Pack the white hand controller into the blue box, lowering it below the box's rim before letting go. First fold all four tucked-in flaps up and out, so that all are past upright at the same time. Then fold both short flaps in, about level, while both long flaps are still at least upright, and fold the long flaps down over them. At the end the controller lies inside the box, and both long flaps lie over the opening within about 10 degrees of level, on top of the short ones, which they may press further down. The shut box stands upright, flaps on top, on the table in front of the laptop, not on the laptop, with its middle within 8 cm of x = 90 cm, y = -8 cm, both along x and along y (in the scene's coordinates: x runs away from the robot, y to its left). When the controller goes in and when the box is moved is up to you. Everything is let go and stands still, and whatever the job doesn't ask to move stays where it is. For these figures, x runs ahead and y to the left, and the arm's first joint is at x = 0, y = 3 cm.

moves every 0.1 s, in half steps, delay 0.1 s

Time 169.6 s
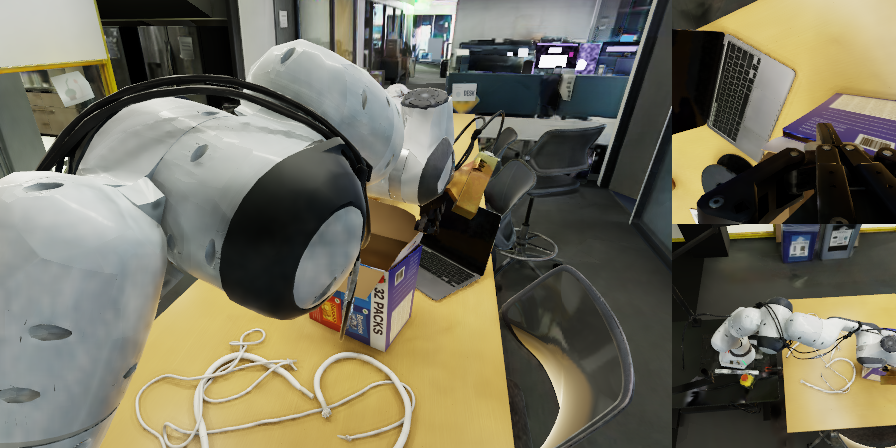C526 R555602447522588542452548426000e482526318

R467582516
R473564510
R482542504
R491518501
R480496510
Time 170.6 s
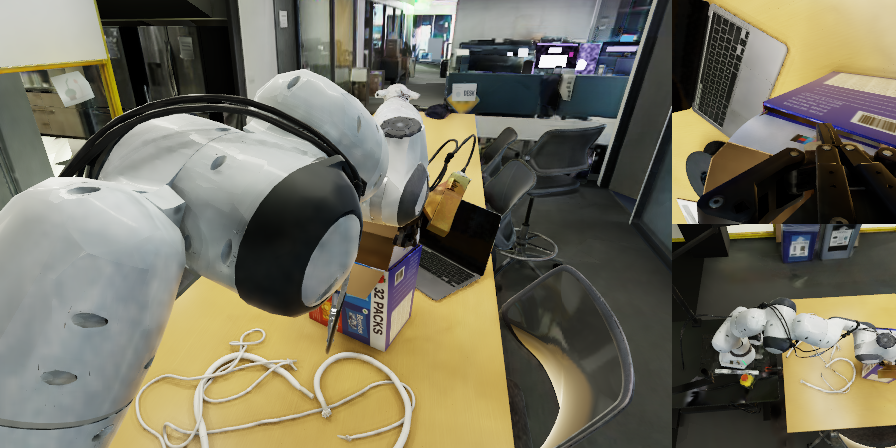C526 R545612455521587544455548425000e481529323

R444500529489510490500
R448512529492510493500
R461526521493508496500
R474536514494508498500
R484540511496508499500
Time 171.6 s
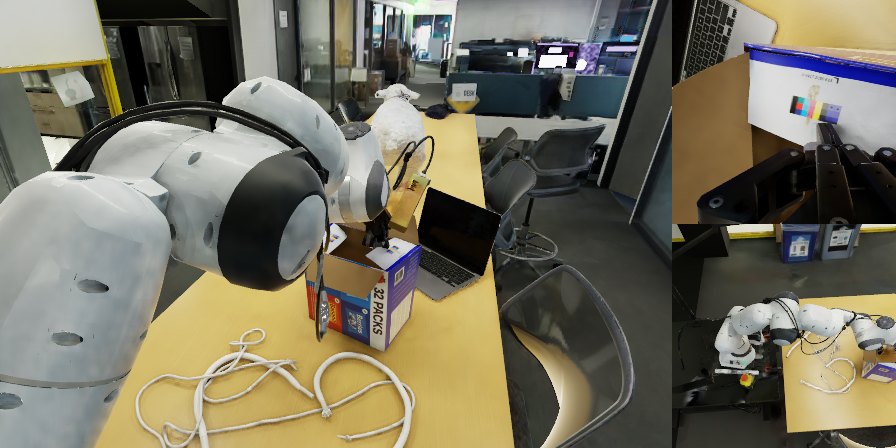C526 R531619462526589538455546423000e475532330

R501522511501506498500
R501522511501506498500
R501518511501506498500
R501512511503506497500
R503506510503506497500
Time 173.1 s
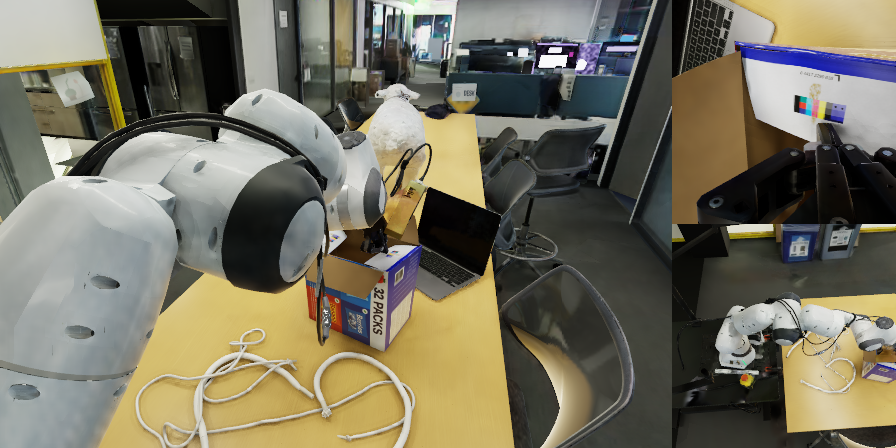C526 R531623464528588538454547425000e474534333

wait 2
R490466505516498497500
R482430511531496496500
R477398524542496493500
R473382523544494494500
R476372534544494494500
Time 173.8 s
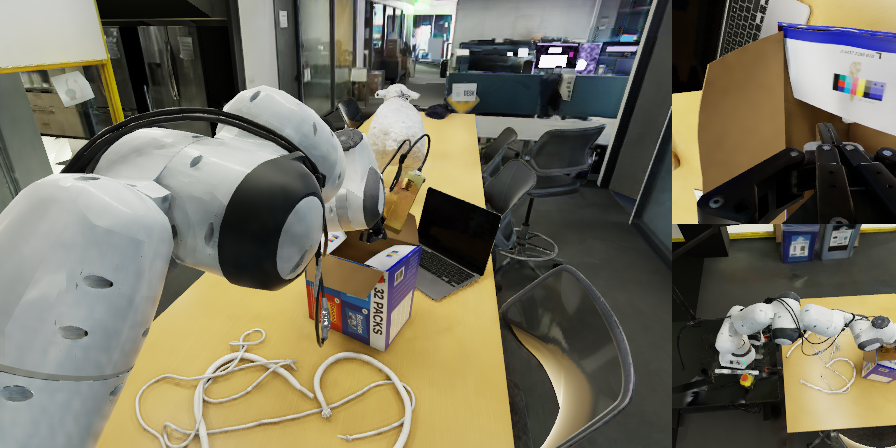C526 R531614470529580552457559432000e474533332

R480370546544494496500
R487384557539496496500
R493396570537496498500
R509432579526498498500
R522466590517498499500
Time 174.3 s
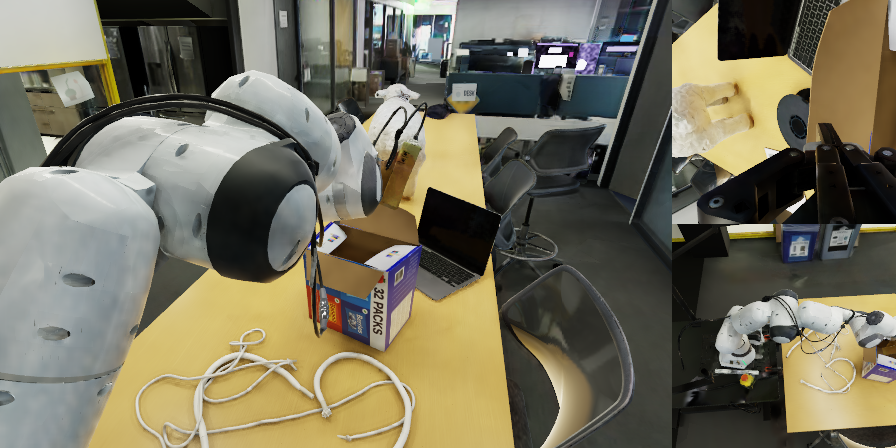C526 R529591481531563571462577448000e473531331

R526494580512498502500
R533514585506498502500
R539518589
R536512580
R526504561
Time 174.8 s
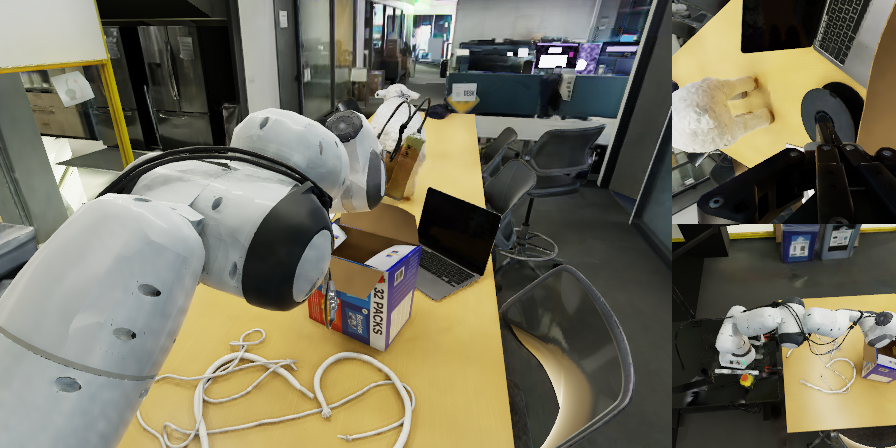C526 R533590494531559574462579453000e476543338

R516500539
R509514522
R505528510
R501542504
R497548501
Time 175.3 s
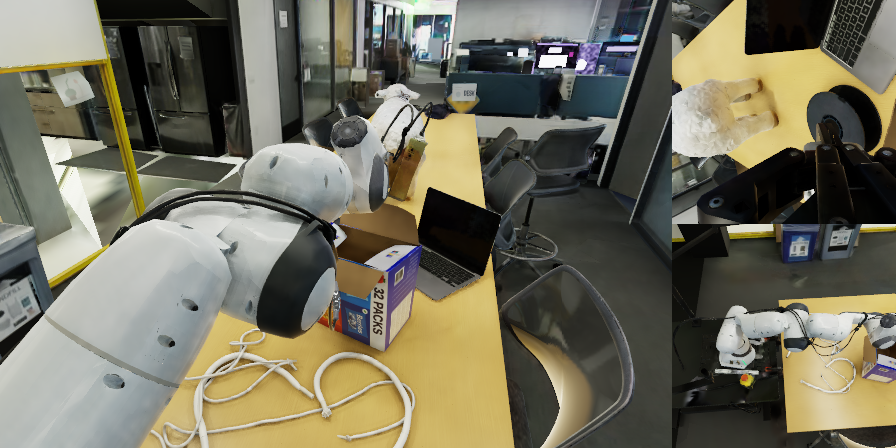C526 R535594499531559575462580453000e476555343

R497550501
R497550501
R498534499
R499518497
R492510485496498501500
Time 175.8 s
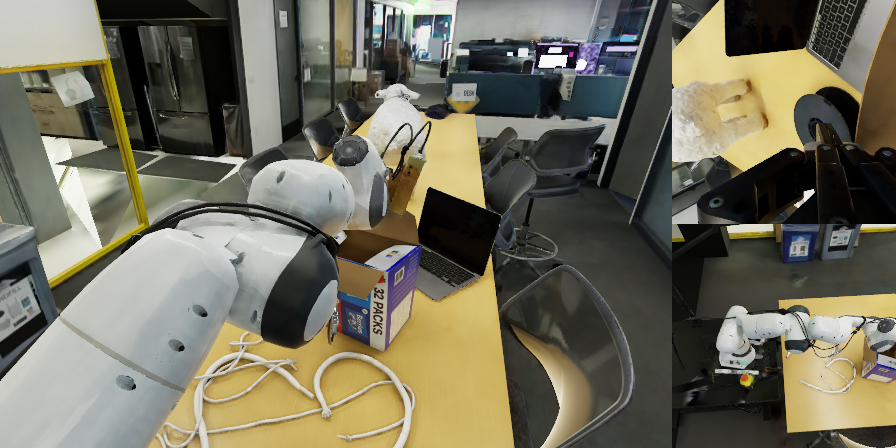C526 R535603499530559575461579453000e477558344

R484512471486500504500
R477508456473500506500
R469504441459502507500
R463500428450504511500
R459502423447504512500
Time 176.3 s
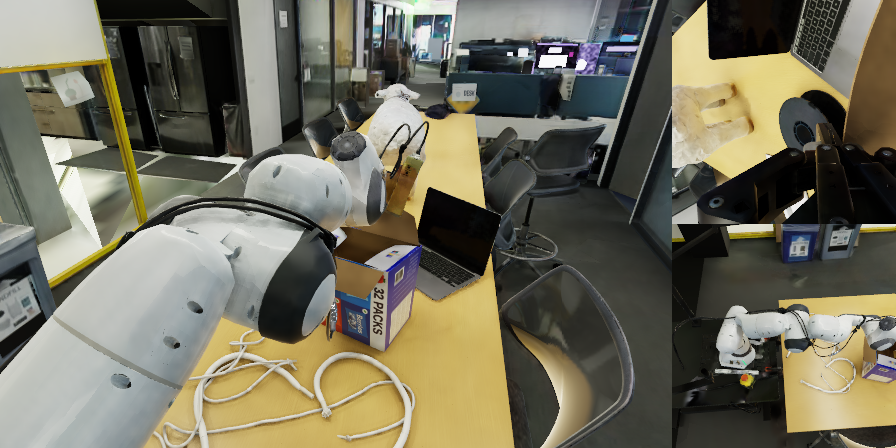C526 R533605496530569566459572444000e476555344

R455508419452504511500
R457516420458502511500
R459526423467502510500
R461532423471502511500
R461538423477502511500
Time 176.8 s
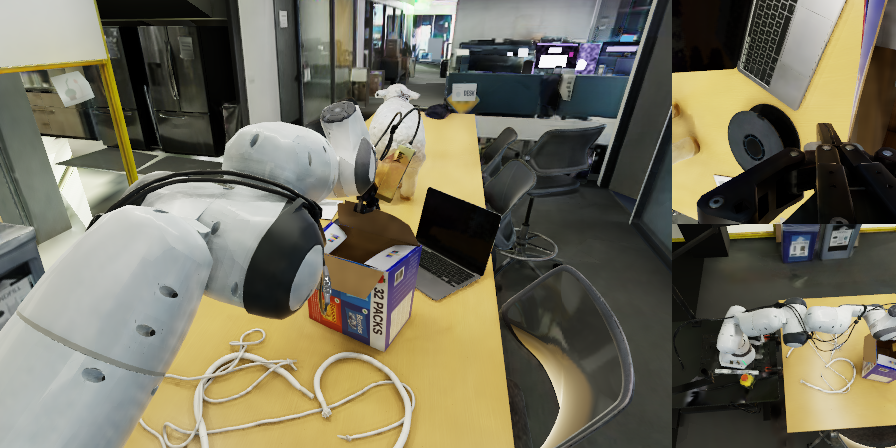C526 R527607488528582550456557431000e473548342

R460540425482502511500
R462542430484502509500
R467540436486500510500
R472534444490500509500
R478522452493500508500
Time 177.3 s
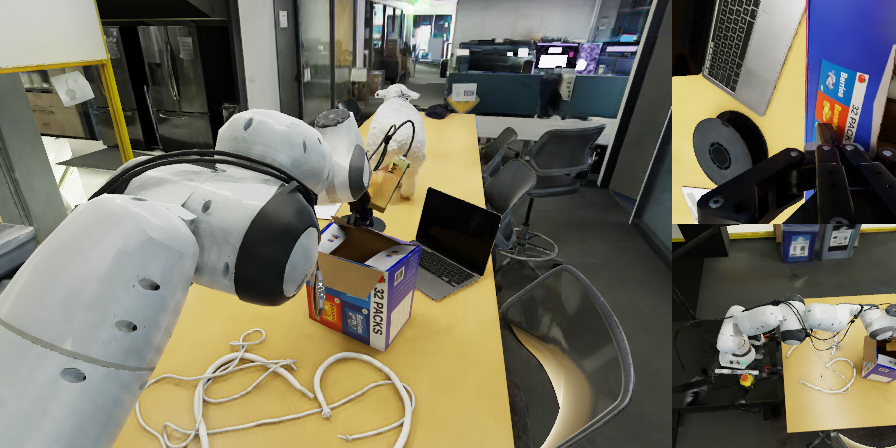C526 R523614481526587542455550426000e472544340

R482516460496502507500
R484514465497502508500
R483514469497500508500
R484516471497500508500
R484516471497500508500
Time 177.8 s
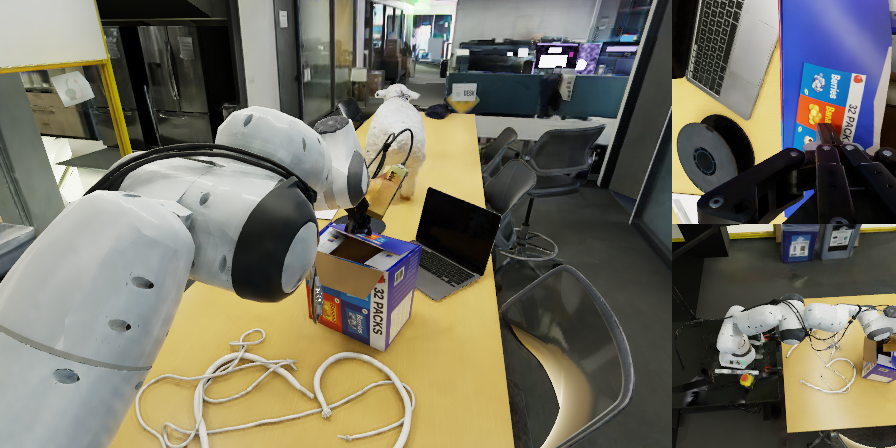C526 R522619477526588540454547425000e472542339

R486516474497500508500
R486512474499500508500
R487510477499500508500
R487508477500500506500
R487506477498500506500
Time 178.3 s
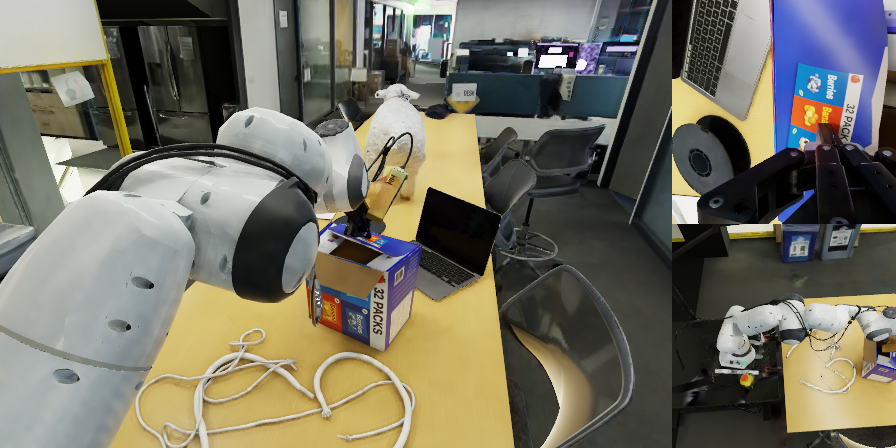C526 R522620477525588539454547425000e472542339

R487506477498500506500
R487504477498500506500
R486506478498500506500
R487506481
R491508484
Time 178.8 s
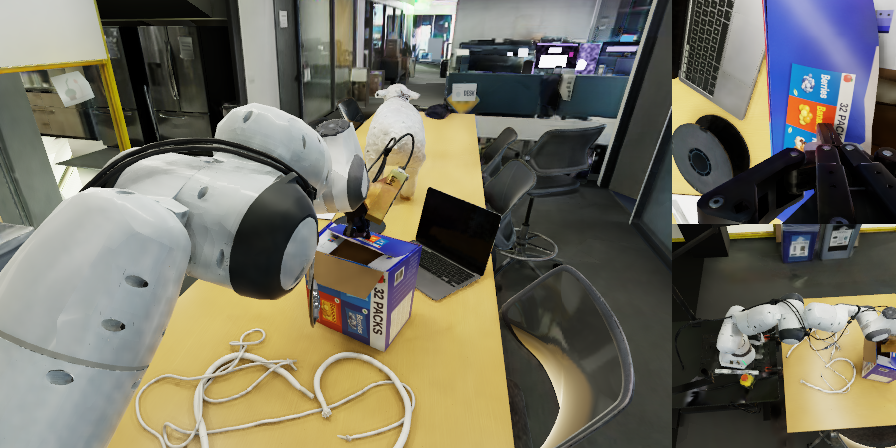C526 R521620476524589539452546425000e472540338

R494508492
R497506497
R499504502
R501504503
R501504504
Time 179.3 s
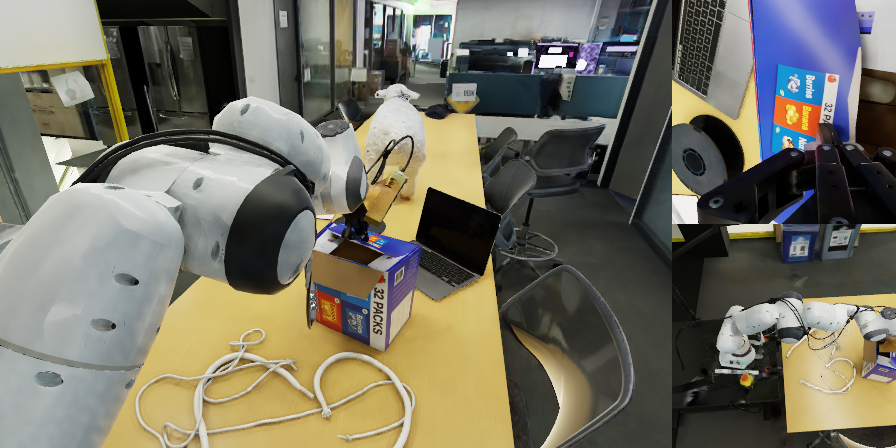C526 R520620474523589539452545425000e472538337

R501502504
R501502504
R501502504
R501502504
R501502504
R501502504
R501502504
R501502504
R501502504
R501502504
R501502504
R492464487497500497500
R481426470496502494500
R467422449493508483540
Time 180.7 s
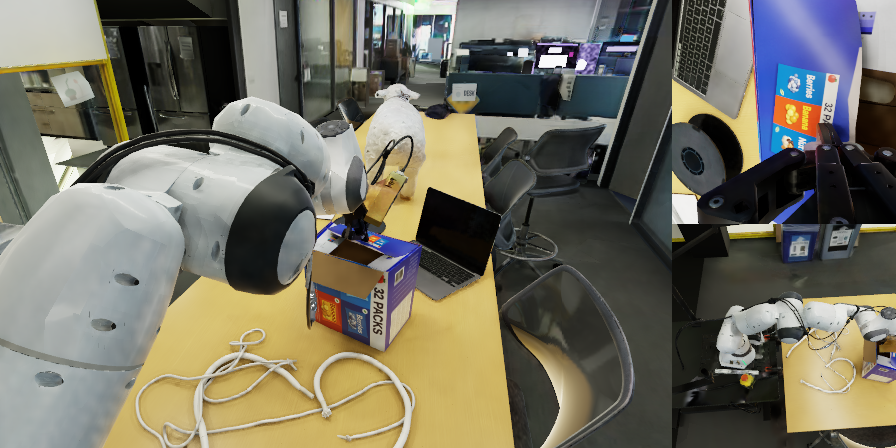C526 R520620474523589539453545425000e471538337

R452430425488516473540
R442456402486524461540
R439480388486530455540
R441494381488532454540
R446496378491534453540
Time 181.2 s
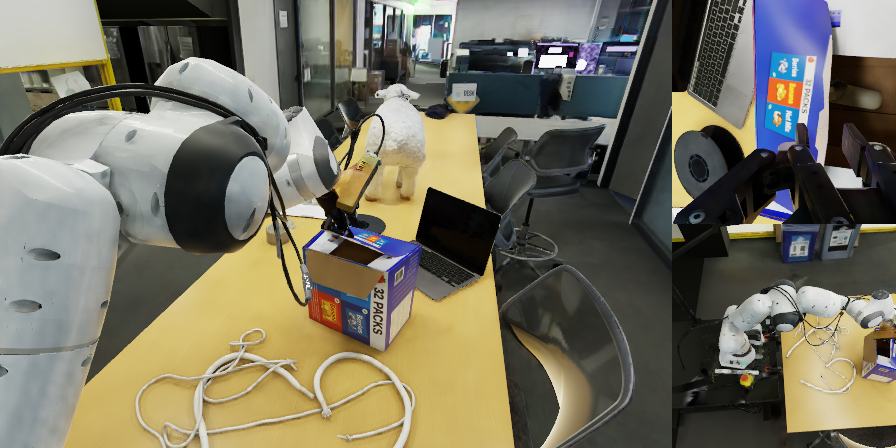C526 R511612467541585533456550426036e460528334

R456494380498530455540
R465492385507528456538
R476492390522522461529
R487494396531516466519
R492496400540510469510
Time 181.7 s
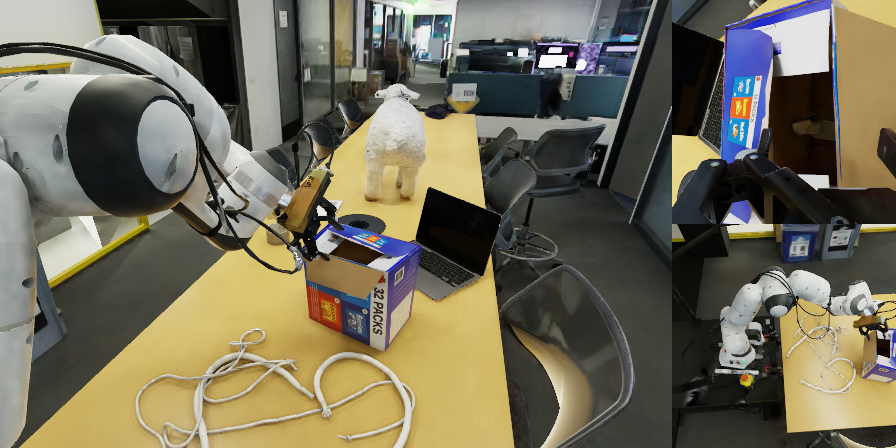C526 R502614454567570526461563433083e447520330

R492498406545504473500
R490508418550500477500
R486518428549498479500
R490530448547498480500
R496534463542500481500
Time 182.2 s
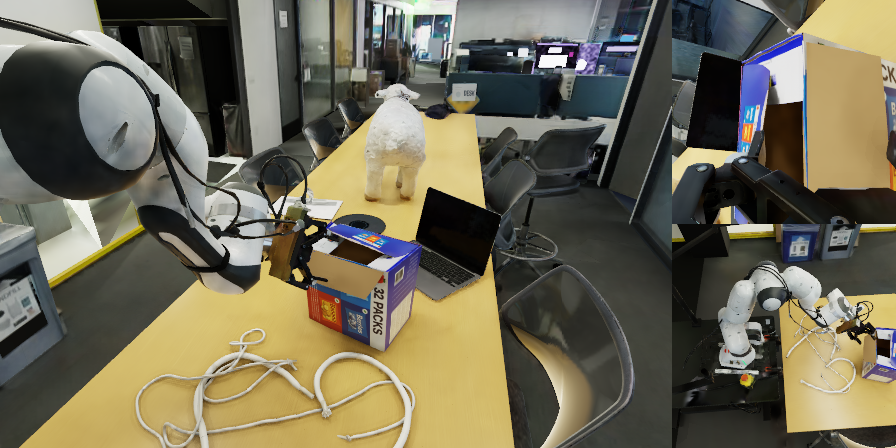C526 R502618442579548539473583452088e442516325

R496530480537500483500
R499526491532500486500
R501522498528500486500
R502516501523498489500
R503510503520498490500
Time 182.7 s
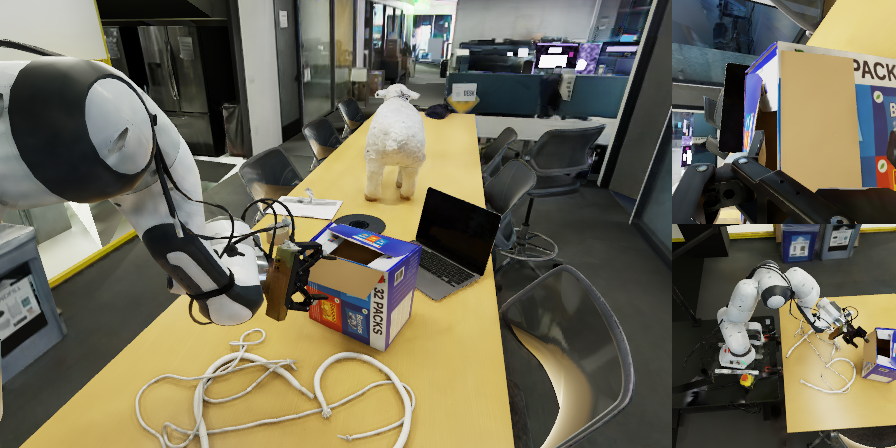C526 R502627439583533545481593468088e439519329

R503506505518496489500
R502504507518496489500
R501504509518496491500
R499504508517496493500
R499498510515496494500
